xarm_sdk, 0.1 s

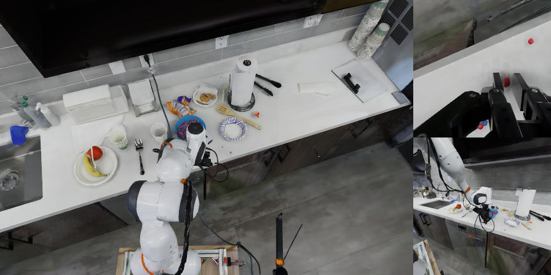R 521 -108 21, 0 -1 -100, 11 99 -1, 18. Camera -52 -147 1360, 47 -1 -88, -1 -100 0
arm.set_servo_cartesian([521.1, -107.7, 21.2, -179.7, 0.1, 173.4])
arm.set_gripper_position(173)

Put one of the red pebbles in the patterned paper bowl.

arm.set_servo_cartesian([526.5, -106.7, 8.3, -179.8, 0.1, 174.1])
arm.set_gripper_position(174)
